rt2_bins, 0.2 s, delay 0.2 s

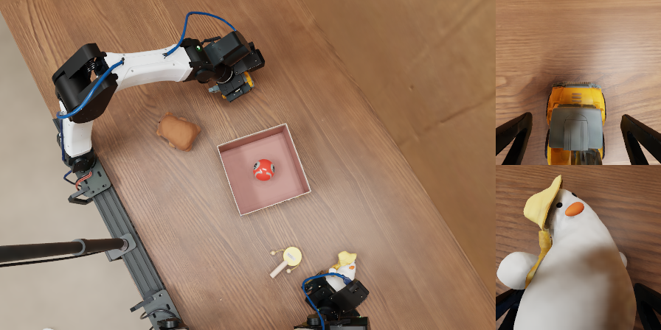R 407 -361 33, 47 22 -86, 25 -96 -11, 92. L 468 240 59, 41 -3 -91, -6 -100 1, 80. Camera 282 -126 1129, 8 14 -99, 87 -49 1

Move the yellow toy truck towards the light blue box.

0 128 128 128 128 128 128 0 128 128 128 128 128 128 35
